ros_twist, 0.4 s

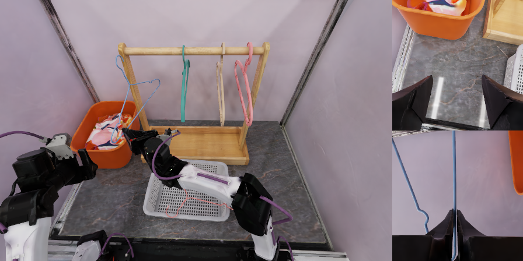R 325 209 366, 81 58 7, -3 17 -98, 4. L 210 349 298, 85 13 -51, 19 -98 7, 68. Camera -116 -66 849, 68 4 -73, 4 -100 -2

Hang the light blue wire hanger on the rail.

right_twist: {linear: {x: 0.104, y: 0.009, z: 0.042}, angular: {x: 0.17, y: -0.11, z: 0.13}}
right_gripper: {position: 0.000}
left_twist: {linear: {x: 0.000, y: 0.000, z: 0.000}, angular: {x: 0.00, y: 0.00, z: 0.00}}
left_gripper: {position: 0.068}
